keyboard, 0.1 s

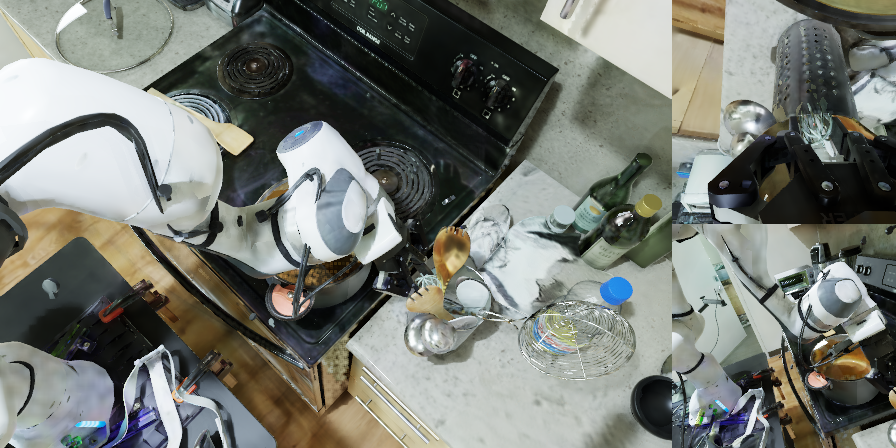R 145 792 293, 55 79 -28, 44 1 90, 37. Camera 936, 0 89 45, 100 -1 0

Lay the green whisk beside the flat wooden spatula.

> x37
